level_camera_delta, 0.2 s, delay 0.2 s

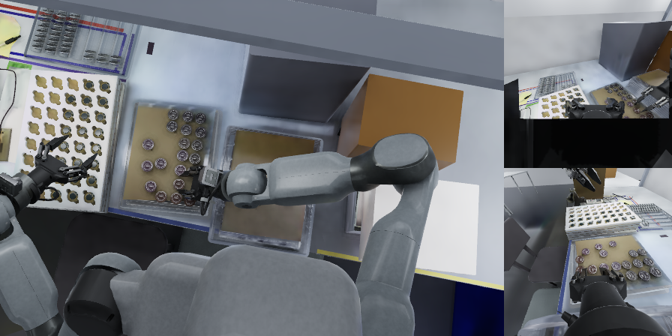R -199 1253 190, -63 77 12, 19 0 98, 41. L -429 1105 263, 41 59 69, 86 1 -52, 89. Camera 1320, 0 98 18, 100 0 0

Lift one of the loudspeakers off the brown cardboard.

R495504500500500501499
